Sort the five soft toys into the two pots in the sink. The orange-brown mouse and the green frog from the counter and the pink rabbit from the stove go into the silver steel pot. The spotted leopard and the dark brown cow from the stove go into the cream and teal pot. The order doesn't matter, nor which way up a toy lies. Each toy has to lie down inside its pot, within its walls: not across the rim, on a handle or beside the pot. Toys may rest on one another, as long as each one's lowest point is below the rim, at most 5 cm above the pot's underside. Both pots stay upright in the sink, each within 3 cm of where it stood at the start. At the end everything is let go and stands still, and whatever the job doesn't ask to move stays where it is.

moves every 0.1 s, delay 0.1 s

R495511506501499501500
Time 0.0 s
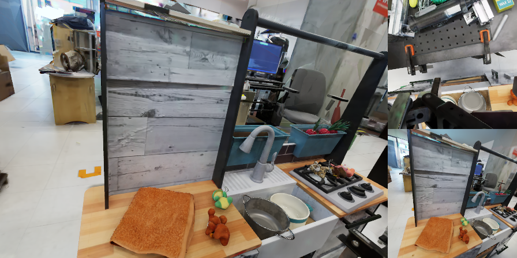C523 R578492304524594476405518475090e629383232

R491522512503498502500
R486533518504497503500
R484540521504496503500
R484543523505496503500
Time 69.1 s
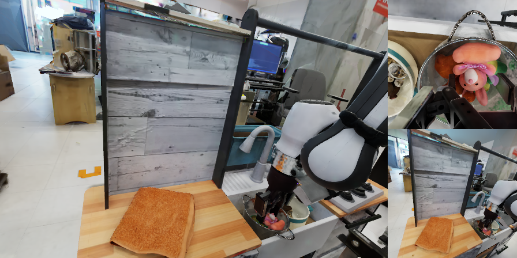C523 R570603348499600499413499451056e605442300

hold
hold
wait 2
R501488500
R501477500
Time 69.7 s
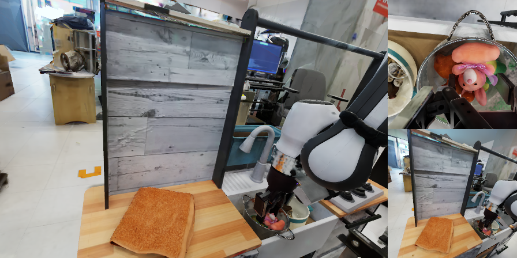C523 R570603348499600499413499451056e605441300

R501464499
R502455496
R505450493499500499506
R507448490498500498506
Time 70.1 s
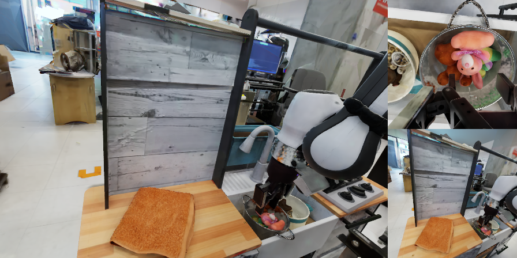C523 R568596350498600501413499451057e606437299

R508448488497499497521
R508448487497500498517
R508449487497500498524
R509450487497500498515
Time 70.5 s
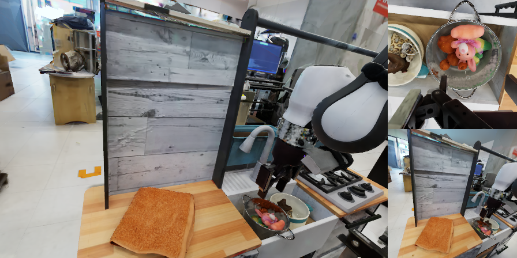C523 R568582351498600502413499451078e608426295

R509463487497500498507
R508476487497500498500
R508488487497500498500
R507495488497500499500
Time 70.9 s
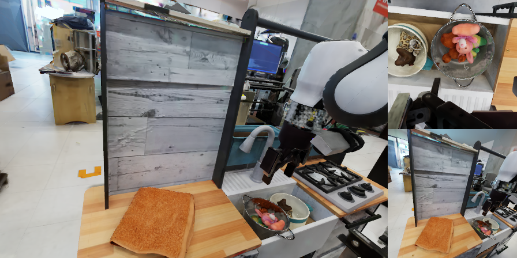C523 R568573351498600502413500451090e611418291

R506497489497500499500
R505497490497500499500
R504496492
R502495495
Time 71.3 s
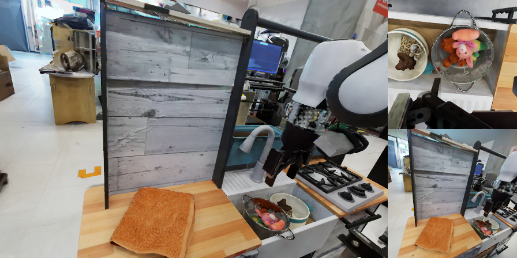C523 R570573348500600500413500451090e611417290

R501496498
R500498499
hold
hold
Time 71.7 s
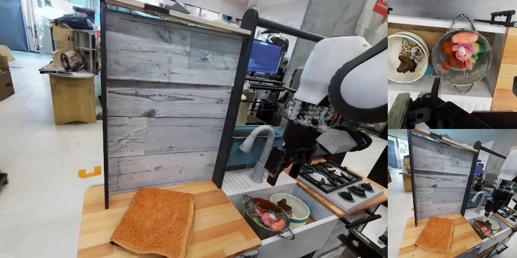C523 R570571348500600499413500452090e612416290

hold
hold
R500502501
R500502501
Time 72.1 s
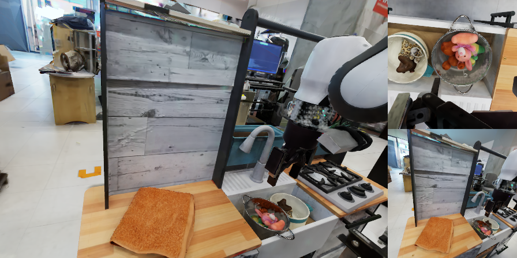C523 R570571347500600499413499451090e612416290

R499501501
R499501501
R499502501
R499502501
